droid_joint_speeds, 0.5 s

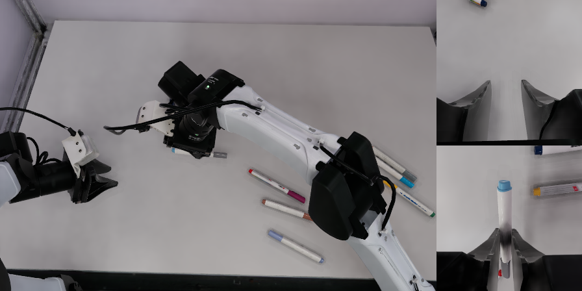R joints 48 142 130 -61 -11 -35, 336 100 64, 6 36 -93, 100 -8 3, 11. L joints 24 86 38 -31 62 77, 273 283 64, 44 -77 -45, -86 -51 2, 30. Camera -21 40 780, 46 1 -89, 3 -100 0

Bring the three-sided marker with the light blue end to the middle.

[0.02, 0.09, 0.04, 0.05, 0.00, -0.01, 1.00, 0.00, 0.00, 0.00, 0.00, 0.00, 0.00, 0.68]
